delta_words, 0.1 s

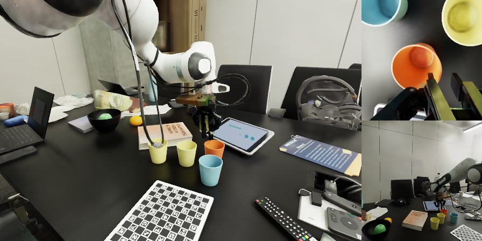R 105 327 672, 10 99 -11, -71 14 69, 30. Camera 427, 0 36 93, 100 1 0

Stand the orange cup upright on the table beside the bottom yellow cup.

R left 6 up 49 away 3 tipaway 0 open 40
